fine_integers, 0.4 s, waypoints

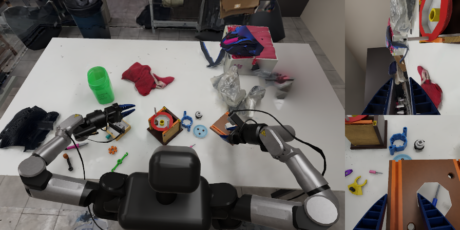R 343 -272 186, 44 46 -77, 72 -69 0, 49. L 455 211 219, 58 -79 -21, -15 15 -98, 27. Camera -130 -32 1051, 55 3 -83, 5 -100 0
34349,-27246,18624,-25115,-10662,-9041,4865,45525,21130,21924,-7147,20700,-16886,2661

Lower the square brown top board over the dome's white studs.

33784,-12197,24067,-22706,-13826,-8209,636,45525,21131,21923,-7163,20709,-16884,2750
